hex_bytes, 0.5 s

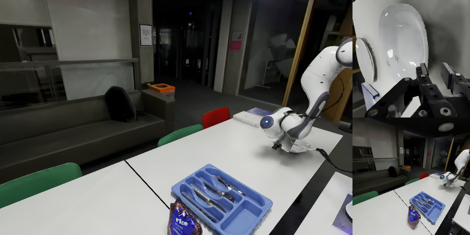R 686 579 992, 64 63 45, -51 78 -37, 27. Camera 654, 1 38 92, 100 -3 0

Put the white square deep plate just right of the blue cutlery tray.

7F8807804800800800B2B
